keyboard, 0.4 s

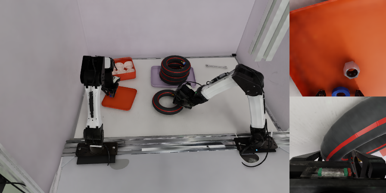R 211 913 872, -17 71 68, -93 -34 11, 64. L -213 924 936, 0 100 -1, 90 -1 -43, 32. Camera 939, 0 71 71, 100 0 0

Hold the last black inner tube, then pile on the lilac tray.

R> a1 s1 x30 L> x17
